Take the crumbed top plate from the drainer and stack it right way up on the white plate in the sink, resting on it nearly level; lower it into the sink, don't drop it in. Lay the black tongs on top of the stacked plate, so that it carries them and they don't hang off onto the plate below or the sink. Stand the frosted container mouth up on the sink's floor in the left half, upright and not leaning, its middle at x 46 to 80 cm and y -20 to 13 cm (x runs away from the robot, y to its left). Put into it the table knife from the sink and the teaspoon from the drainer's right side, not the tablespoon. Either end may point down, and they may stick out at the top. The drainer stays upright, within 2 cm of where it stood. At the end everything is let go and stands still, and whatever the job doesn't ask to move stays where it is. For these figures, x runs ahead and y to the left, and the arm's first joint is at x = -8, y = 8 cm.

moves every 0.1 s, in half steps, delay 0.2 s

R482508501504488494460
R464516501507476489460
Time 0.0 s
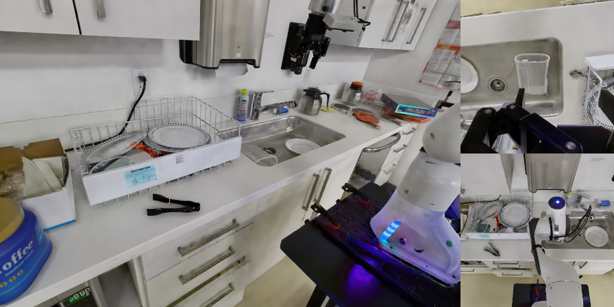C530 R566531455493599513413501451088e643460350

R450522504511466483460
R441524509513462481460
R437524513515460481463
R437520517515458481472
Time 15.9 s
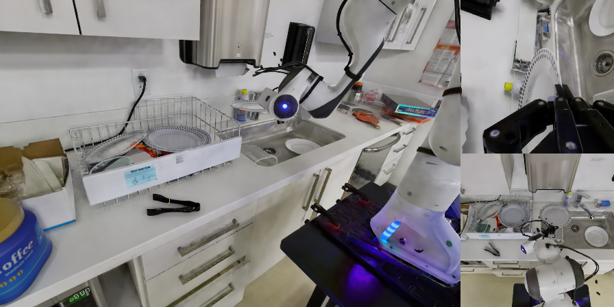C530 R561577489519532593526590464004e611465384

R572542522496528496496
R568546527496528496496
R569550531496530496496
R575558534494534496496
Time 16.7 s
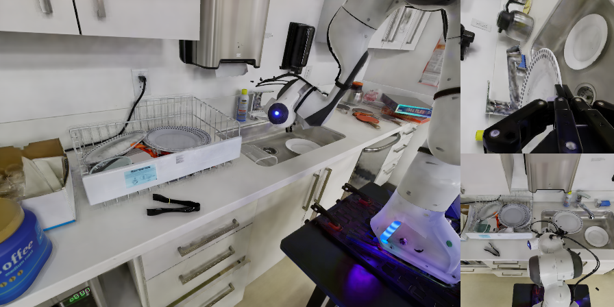C530 R581591498542535584517588455004e605471396

R557552534496528496496
R559554535496528496496
R561556535496530496496
R567562539494532496496
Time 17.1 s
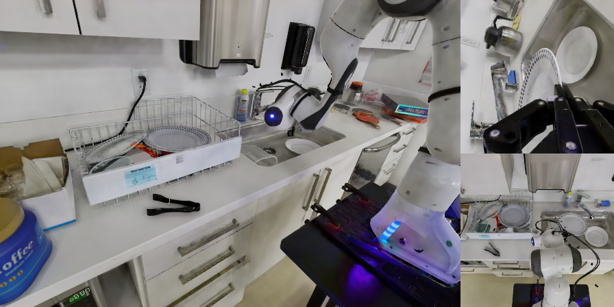C530 R588598502551536578513587452004e602476402

R557552532494528496496
R559556533494528496496
R559556535494528496496
R565560541494530494496
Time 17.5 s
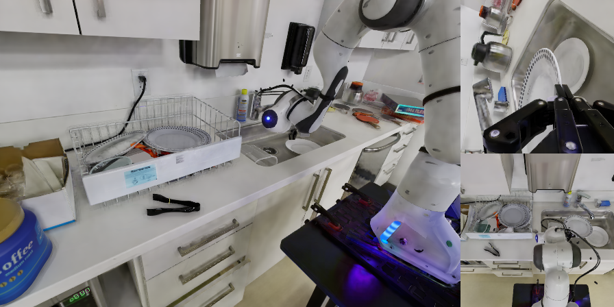C530 R596607509561537570505586449004e599484410

R553548532494524494496
R553550536494524494496
R553552540494524494496
R558556548494526494496
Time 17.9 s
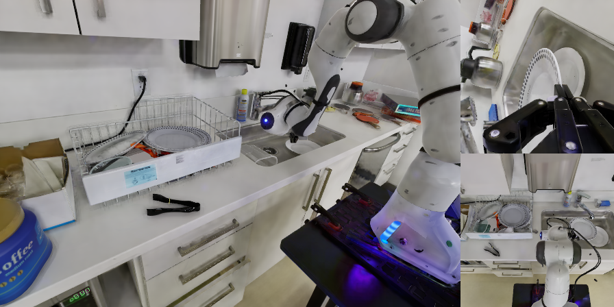C530 R603613514567538563500586449004e598490416

R547544536493522493496
R549546540493522493496
R550548546494522494496
R552552554496522494496
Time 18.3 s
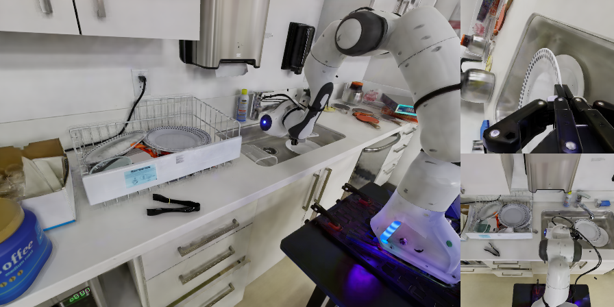C530 R610620520573538557495586448004e598499422

R544540543496518494496
R546544546496518494496
R546546548496520494496
R549548556496522494496
